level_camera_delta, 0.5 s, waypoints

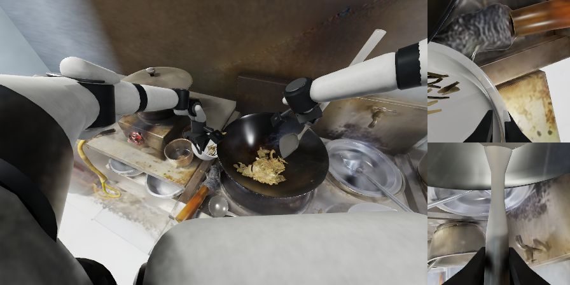R 334 371 441, 61 78 14, -4 -15 99, 16. L -68 497 419, -1 94 -34, -65 -26 -72, 7. Base. Camera 678, -2 73 68, 100 3 0

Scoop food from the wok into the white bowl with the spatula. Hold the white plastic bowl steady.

R510540501500501493484 L500500500500500500493 B500500500
